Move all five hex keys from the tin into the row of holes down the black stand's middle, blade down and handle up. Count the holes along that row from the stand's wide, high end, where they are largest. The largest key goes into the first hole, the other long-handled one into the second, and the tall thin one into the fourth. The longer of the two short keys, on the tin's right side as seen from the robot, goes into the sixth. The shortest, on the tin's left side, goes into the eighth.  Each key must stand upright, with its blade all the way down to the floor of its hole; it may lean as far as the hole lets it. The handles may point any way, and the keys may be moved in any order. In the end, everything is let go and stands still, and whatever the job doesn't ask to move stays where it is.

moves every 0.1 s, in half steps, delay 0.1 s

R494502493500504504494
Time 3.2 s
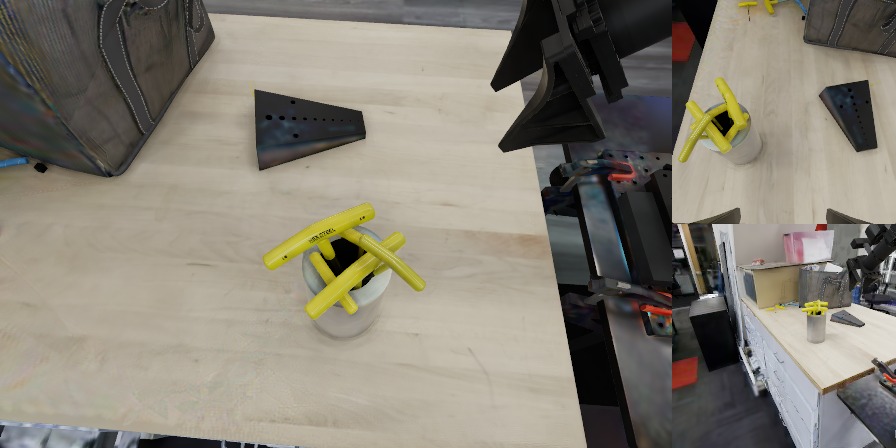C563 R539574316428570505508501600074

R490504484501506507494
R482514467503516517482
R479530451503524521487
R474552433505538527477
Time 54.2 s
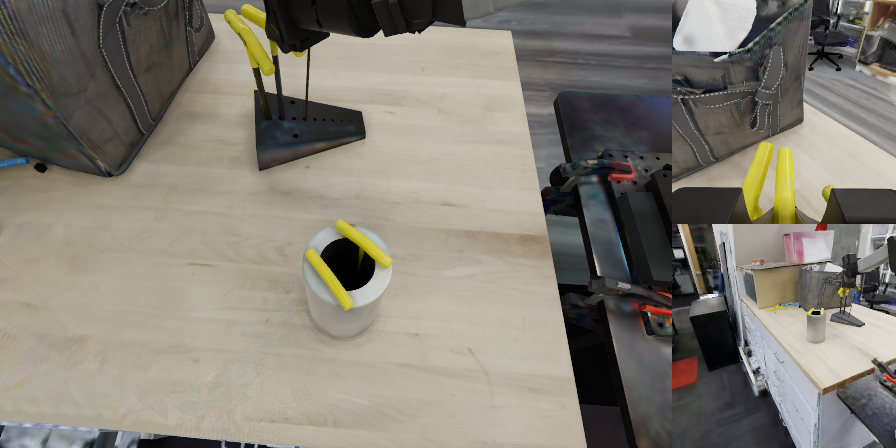C563 R478592370437540566573504568015

R503512499
R503512499
R500518496
R496520494499500497490
R498518495
R496518494
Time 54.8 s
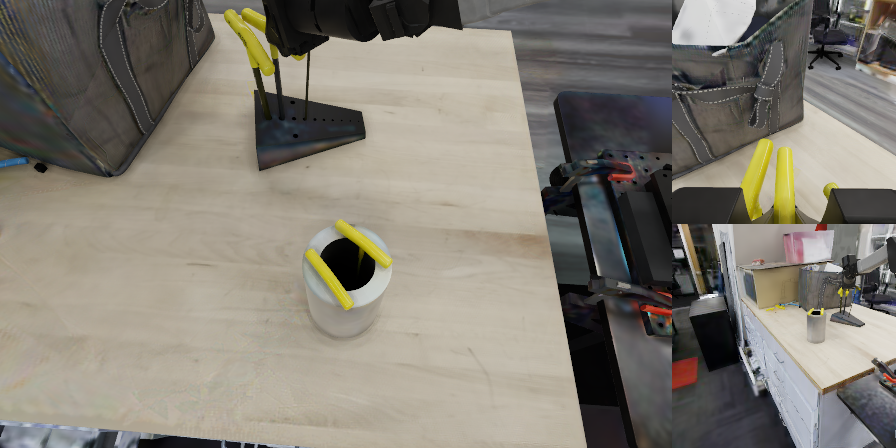C563 R478594370437541566573503568015

R494516493
R494518493
R494520495
R496518494
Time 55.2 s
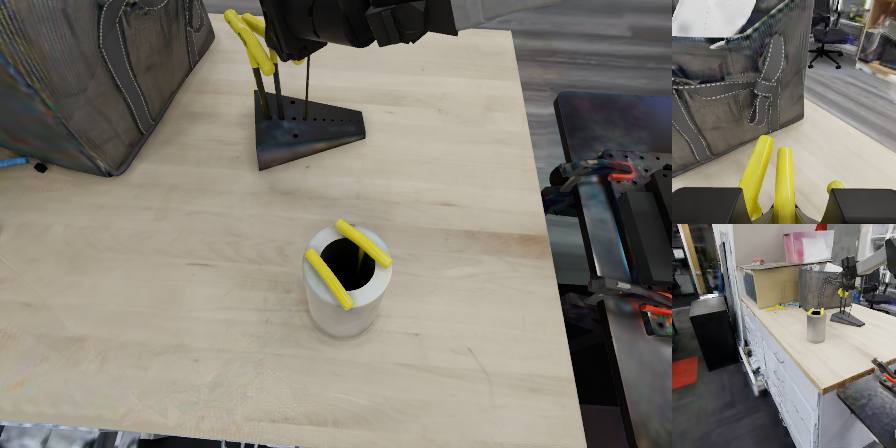C563 R477596370437541566573503568015

R496514494
R496508494
R499506493
R499506493
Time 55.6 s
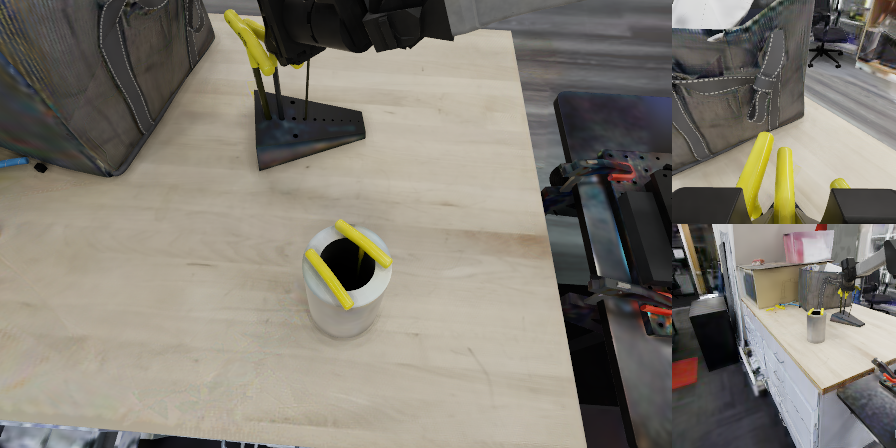C563 R477597370437541566573503568015

R499504493
R499504493
R500504496
R501504498
R501504498
R501504498
R501504498
R501504498
R501504498
R501504498
R501504498
R501504498
R501504498
R501504498
hold
R501502498498500499514
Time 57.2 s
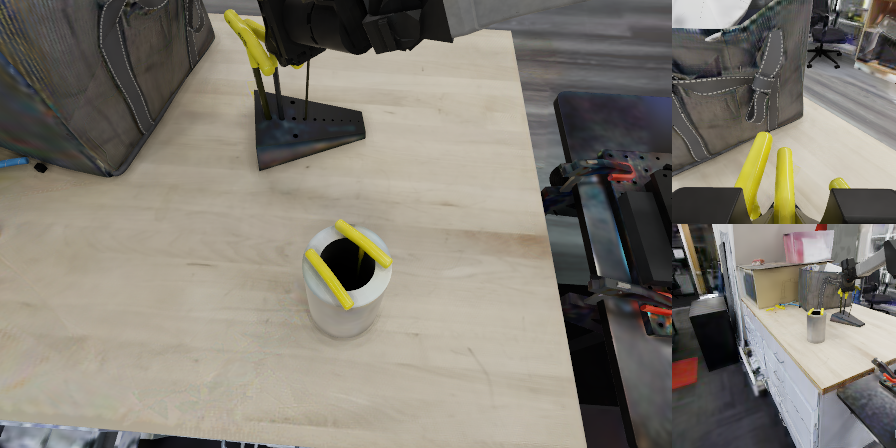C563 R477598371438541567574503567015

R499500497498500499511
R499500497500498500510
hold
hold
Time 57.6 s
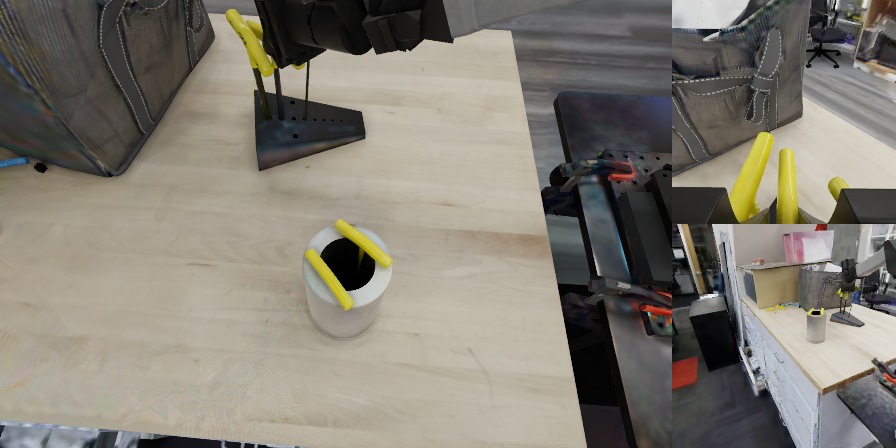C563 R477598371438541567574504567024

hold
hold
R502496496
R503490495
R506472492
